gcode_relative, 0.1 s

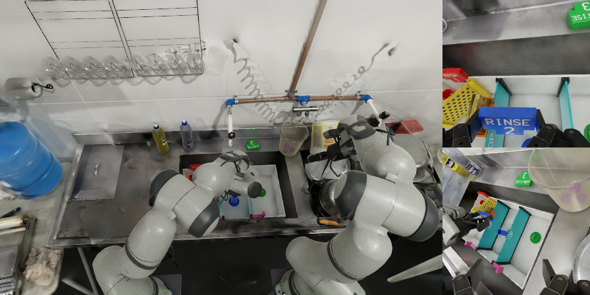R 497 -421 204, 19 60 -78, 41 -77 -49, 80. L 536 -73 8, 61 19 -77, 8 -98 -17, 72. Camera -122 16 1250, 56 -3 -83, -5 -100 0

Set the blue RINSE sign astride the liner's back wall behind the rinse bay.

T1 G91 G1 X0.0 Y0.0 Z0.0 A0.0 B0.0 C0.0 S80.7
T2 G91 G1 X11.5 Y-1.5 Z-3.1 A-1.5 B-2.1 C-0.6 S32.3
